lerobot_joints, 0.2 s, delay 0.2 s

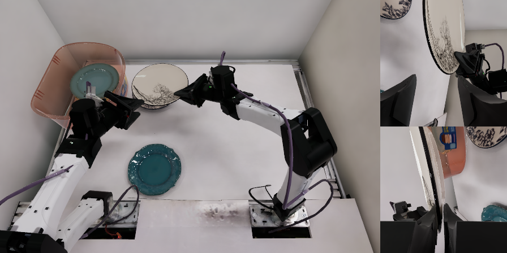R joints 31 104 70 12 -25 81, 389 55 215, 49 79 -36, -20 -30 -93, 5. L joints -6 52 36 -5 20 -68, 308 195 240, 85 -39 -35, 20 -39 90, 57. Camera -109 11 854, 49 0 -87, 0 -100 0
{"right_j1.pos": 31.4, "right_j2.pos": 104.4, "right_j3.pos": 70.0, "right_j4.pos": 11.5, "right_j5.pos": -25.0, "right_j6.pos": 81.1, "right_grip.pos": 6, "left_j1.pos": -6.3, "left_j2.pos": 52.1, "left_j3.pos": 35.9, "left_j4.pos": -5.2, "left_j5.pos": 20.1, "left_j6.pos": -67.8, "left_grip.pos": 65}

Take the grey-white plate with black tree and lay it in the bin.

{"right_j1.pos": 31.4, "right_j2.pos": 104.8, "right_j3.pos": 70.0, "right_j4.pos": 11.5, "right_j5.pos": -25.0, "right_j6.pos": 81.1, "right_grip.pos": 0, "left_j1.pos": -6.3, "left_j2.pos": 52.7, "left_j3.pos": 36.1, "left_j4.pos": -5.5, "left_j5.pos": 20.4, "left_j6.pos": -68.2, "left_grip.pos": 66}
